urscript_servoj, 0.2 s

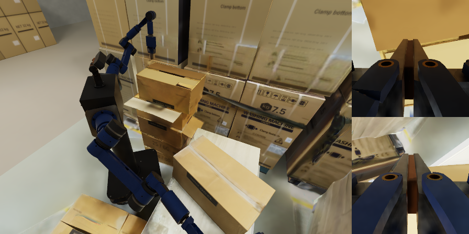R joints 128 -48 -28 14 78 13, 606 -877 296, 72 12 -69, -68 -9 -73, 0. L joints -41 2 -81 68 -128 119, 333 517 587, -5 -7 -100, 61 -79 2, 0. Camera 195 -957 1150, 18 73 -66, 97 -24 0
servoj([2.2291, -0.8397, -0.4928, 0.2381, 1.3630, 0.2250]) # right
rq_move(255) # right
servoj([-0.7219, 0.0398, -1.4173, 1.1866, -2.2379, 2.0840]) # left
rq_move(255) # left

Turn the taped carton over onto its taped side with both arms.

servoj([-0.7376, 0.0913, -1.4399, 1.2032, -2.2356, 2.0068]) # left
